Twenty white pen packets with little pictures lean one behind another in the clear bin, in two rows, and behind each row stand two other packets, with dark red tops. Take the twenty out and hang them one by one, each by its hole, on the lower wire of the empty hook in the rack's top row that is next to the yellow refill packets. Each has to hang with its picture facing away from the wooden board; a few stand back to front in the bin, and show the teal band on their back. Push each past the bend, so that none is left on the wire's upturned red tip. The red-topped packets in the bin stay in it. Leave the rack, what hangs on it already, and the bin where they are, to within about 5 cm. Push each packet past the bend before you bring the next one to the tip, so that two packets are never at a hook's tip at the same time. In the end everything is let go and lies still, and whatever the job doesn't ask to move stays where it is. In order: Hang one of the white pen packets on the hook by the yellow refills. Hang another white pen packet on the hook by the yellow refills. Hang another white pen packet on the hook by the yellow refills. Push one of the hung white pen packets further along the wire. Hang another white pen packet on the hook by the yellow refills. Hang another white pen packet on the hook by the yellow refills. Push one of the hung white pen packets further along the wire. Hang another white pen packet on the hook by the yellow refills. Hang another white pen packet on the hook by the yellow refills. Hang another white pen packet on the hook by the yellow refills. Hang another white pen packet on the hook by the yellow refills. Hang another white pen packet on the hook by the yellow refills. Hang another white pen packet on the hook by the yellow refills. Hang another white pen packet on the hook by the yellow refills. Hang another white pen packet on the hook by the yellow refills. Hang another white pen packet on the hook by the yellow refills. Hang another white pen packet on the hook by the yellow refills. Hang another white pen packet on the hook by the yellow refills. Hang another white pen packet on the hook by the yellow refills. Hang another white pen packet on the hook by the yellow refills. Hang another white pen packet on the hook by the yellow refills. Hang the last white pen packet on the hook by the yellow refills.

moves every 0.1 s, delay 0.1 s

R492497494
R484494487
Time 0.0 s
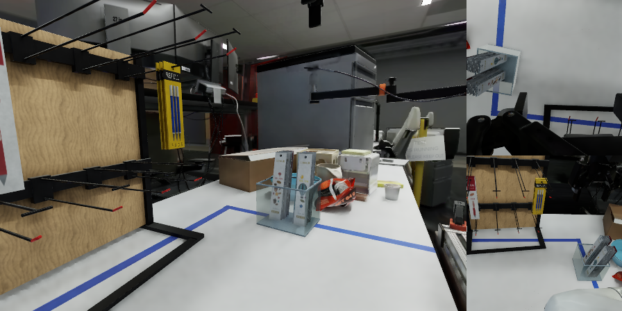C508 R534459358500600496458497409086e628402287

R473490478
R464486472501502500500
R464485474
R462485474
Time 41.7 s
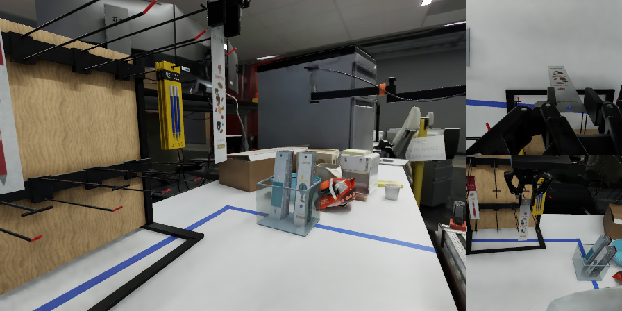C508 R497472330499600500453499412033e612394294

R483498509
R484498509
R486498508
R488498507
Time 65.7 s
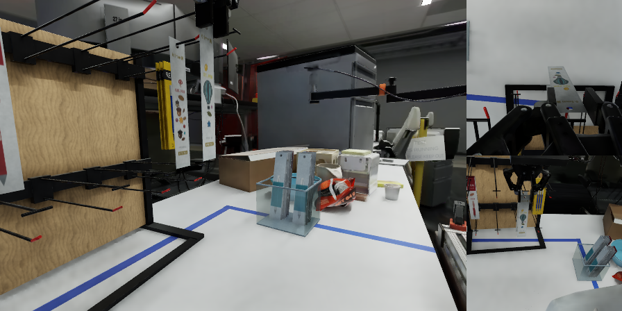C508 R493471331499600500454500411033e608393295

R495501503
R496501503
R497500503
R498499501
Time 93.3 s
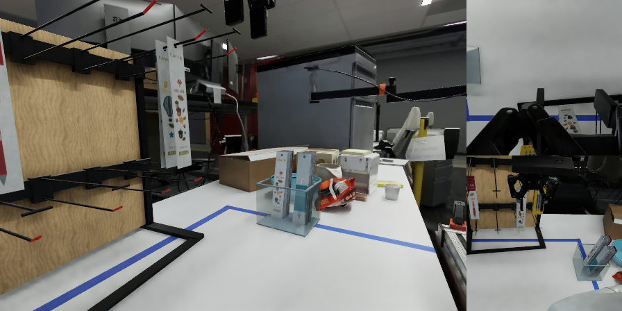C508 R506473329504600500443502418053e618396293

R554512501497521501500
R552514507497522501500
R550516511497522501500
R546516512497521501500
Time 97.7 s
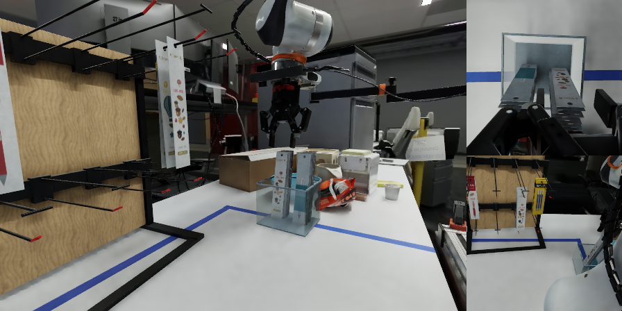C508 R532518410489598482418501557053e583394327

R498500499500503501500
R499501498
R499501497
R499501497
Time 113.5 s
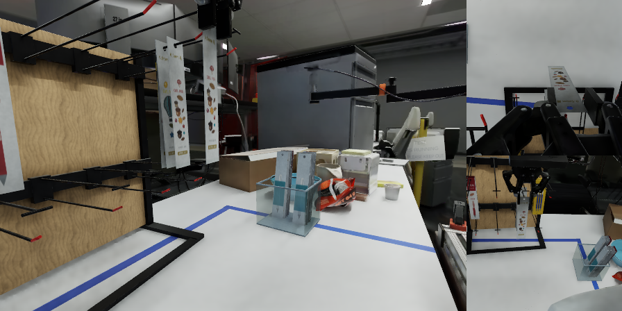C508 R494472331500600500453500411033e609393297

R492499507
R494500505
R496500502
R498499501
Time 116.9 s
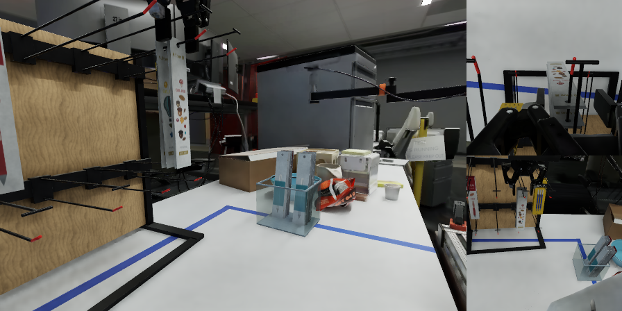C508 R481474338500600500454500411053e597391303

R551497475
R555498474500497501500
R558499473499494502500
R560502473498491502500
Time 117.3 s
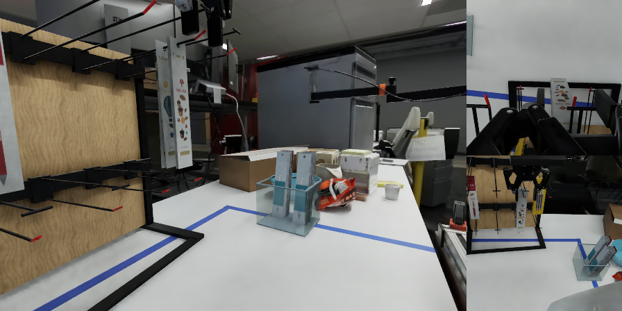C508 R493473333501600503456503410053e608393298

R562505479498487503500
R563507485497484504500
R561509490497483505500
R559512498497482505500
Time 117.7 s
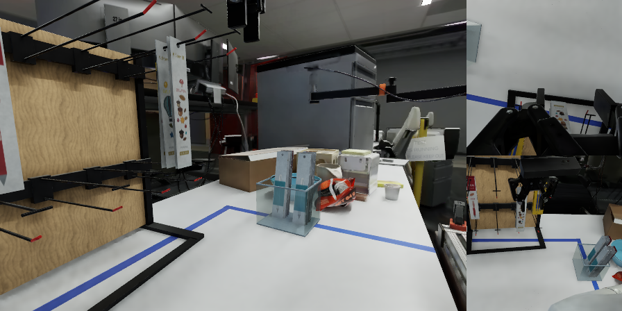C508 R507474331500600503468503405053e622398293

R558515504497481505500
R555517508498481504500
R551519513498481504500
R547520516498480504500
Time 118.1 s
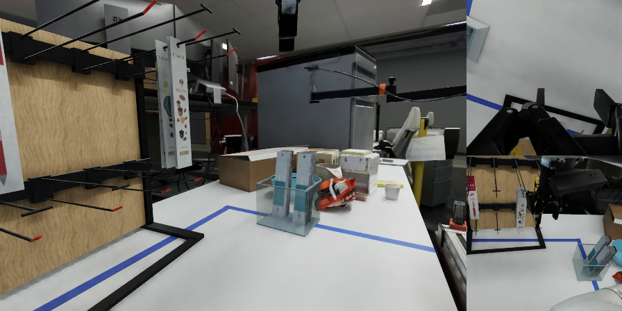C508 R521477335497600503485502401053e635405290

R543520518498481505500
R538521521498480505500
R534522524498480505500
R529522525498480505500
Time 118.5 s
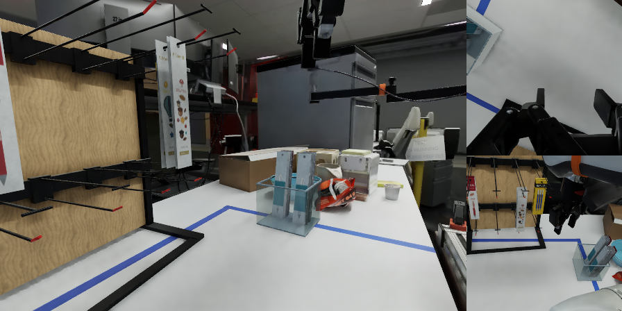C508 R532481344495600501503502400053e643410290

R523522529497480506500
R517523533497480506500
R513522533498481506500
R509523535498480506500
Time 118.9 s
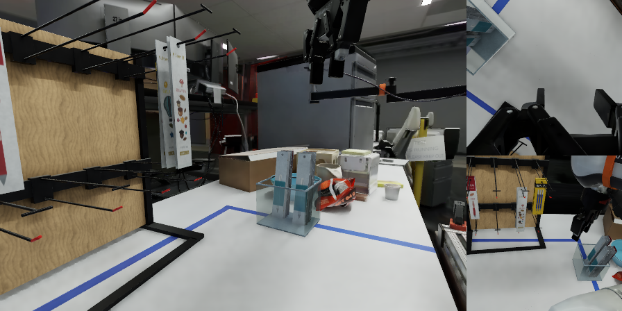C508 R539485354493600499519501402053e646413292

R505523537498480505500
R502523537497481505500
R499522539497481504500
R496520541497480504500
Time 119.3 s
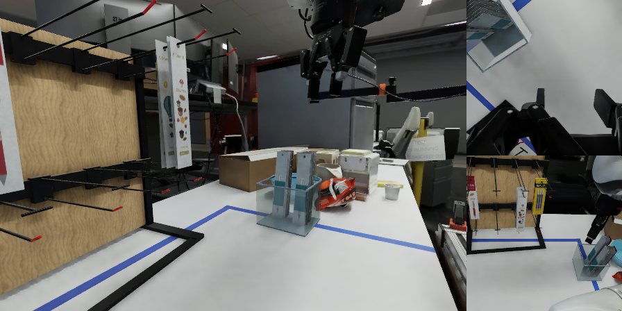C508 R542491366489599497537501407053e645411296

R493518541497480503500
R491519541497480503500
R490521542497480502500
R491521542497481502500
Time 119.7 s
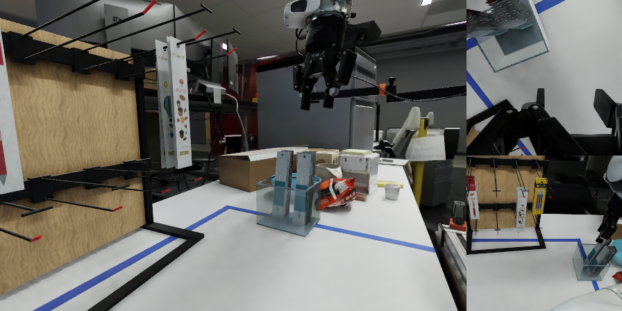C508 R543496379487599493553501415053e640406305

R492527539497480502500
R493531537497480502500
R494533532497481502500
R494526522497486502500
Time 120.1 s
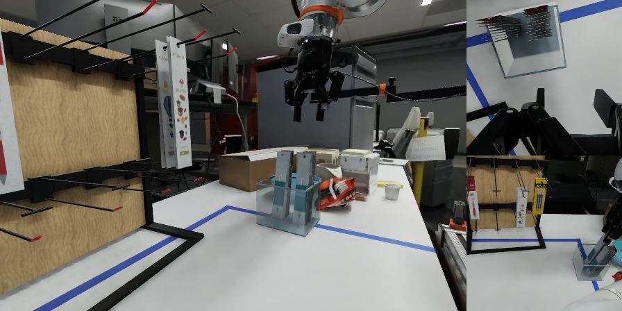C508 R543502391488599489568500427053e632401316

R494525514497490502500
R493523508497492503500
R492522504497493504500
R492521501497494504500
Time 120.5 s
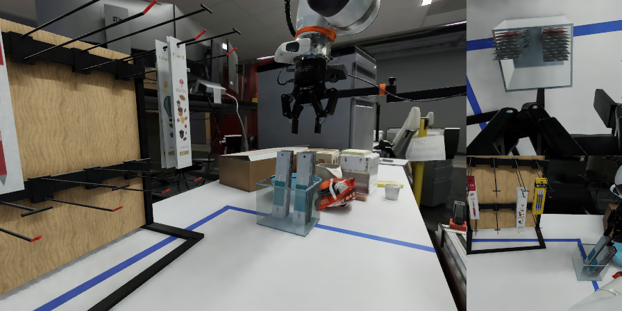C508 R544509397490599487575499434053e626399323

R492518500497495504500
R491515498497496504500
R491513498497497504500
R491512498497497504500
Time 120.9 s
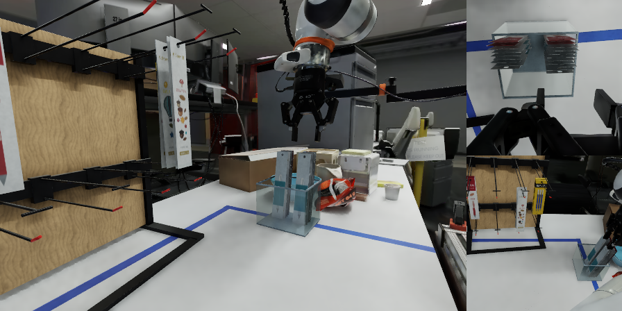C508 R545514399491599487579499438053e622398326

R491513498496497504500
R491512497496498504500
R491509496497498504500e500503511
R490506495497499504500
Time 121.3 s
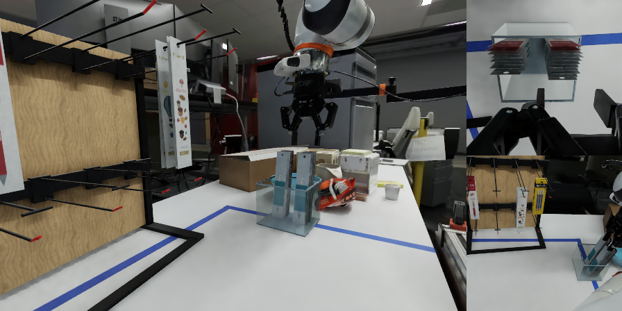C508 R545517400491599486580499440053e621398327

R490504495497499504500
R491504494498500504500
R491504494498500504500
R492503494498500504500
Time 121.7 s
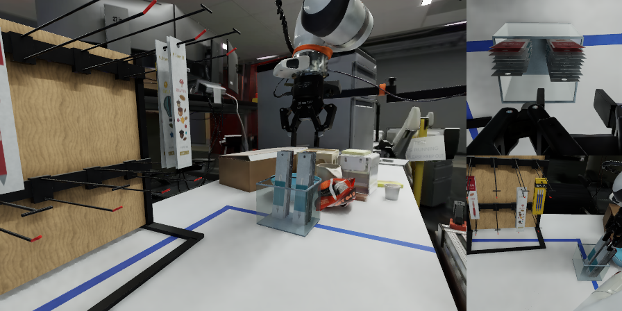C508 R544517400490598485580499440053e620398328

R494503494498500503500
R496502495498500502500
R497501496
R498500497
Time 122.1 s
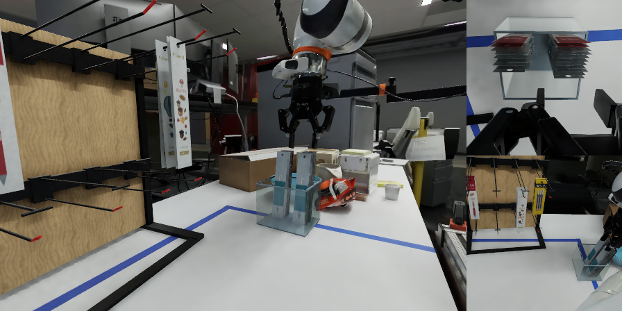C508 R543518399489598483580499440053e620398329

R499499498
hold
hold
hold
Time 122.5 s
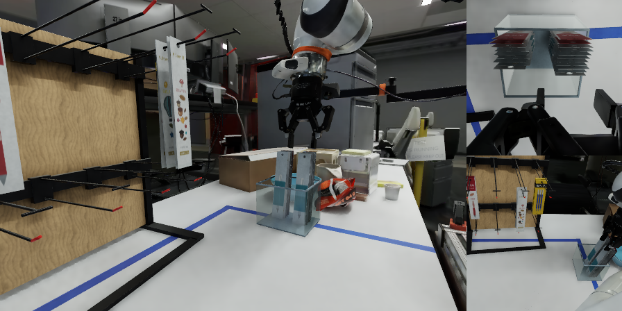C508 R542518399488598483580500441053e621399329

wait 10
R502506500
R502510500
R502513500
R501511502
